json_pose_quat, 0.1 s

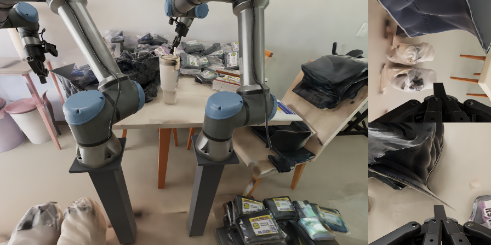R 663 -82 217, -9 44 -89, 100 2 -9, 0. L 396 568 127, -62 -29 -73, -74 -9 67, 0. Camera -474 -13 497, 80 -13 -59, -12 -99 6
{"right": {"position": [0.663, -0.082, 0.217], "rotation": [0.192, -0.688, -0.688, -0.127], "gripper": 0.000}, "left": {"position": [0.396, 0.568, 0.127], "rotation": [0.331, 0.720, -0.588, -0.162], "gripper": 0.000}}

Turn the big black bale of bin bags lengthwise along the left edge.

{"right": {"position": [0.654, -0.093, 0.209], "rotation": [0.198, -0.669, -0.703, -0.137]}, "left": {"position": [0.410, 0.568, 0.125], "rotation": [0.340, 0.700, -0.601, -0.182]}}
